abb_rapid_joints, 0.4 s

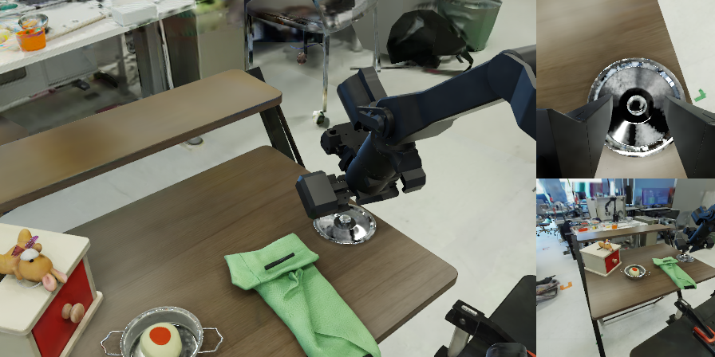R joints -21 143 102 -21 0 -1, 528 -208 45, 44 -18 -88, -36 -93 1, 39. Camera 133 333 576, 59 -55 -59, -69 -73 0
MoveAbsJ [-21.4,142.6,102.1,-21.4,0.3,-0.6], vmax, fine, tool0;
g_MoveTo 39.3;

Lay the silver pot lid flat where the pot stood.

MoveAbsJ [-21.5,133.5,101.6,-30.1,0.1,-0.6], vmax, fine, tool0;
g_MoveTo 39.5;
